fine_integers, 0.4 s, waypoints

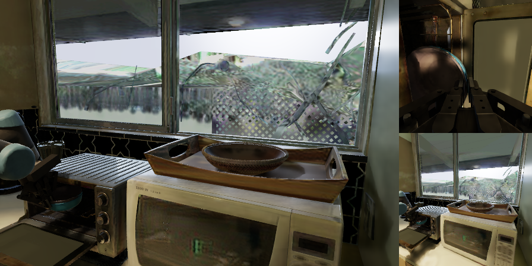R 469 188 199, 37 4 -93, -92 -11 -37, 6. Camera 25 -595 546, 86 48 -16, 49 -87 1
46918,18751,19905,-21232,18806,-3599,599

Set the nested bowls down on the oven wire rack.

48387,19054,19872,-21081,18694,-3665,0
